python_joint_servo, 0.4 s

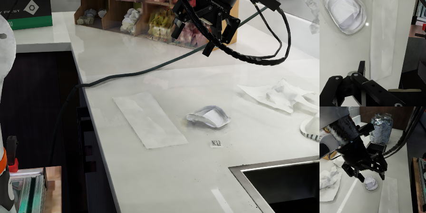R joints 31 20 3 -99 12 92 -69, 397 334 151, -52 -7 -85, -84 -14 52, 82. Camera 159 -564 395, 17 91 -38, 98 -19 0
arm.servo_j([0.542, 0.346, 0.048, -1.726, 0.206, 1.599, -1.203])
arm.gripper.move(0.082)

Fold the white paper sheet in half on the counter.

arm.servo_j([0.564, 0.226, 0.045, -1.861, 0.178, 1.711, -1.156])
arm.gripper.move(0.088)
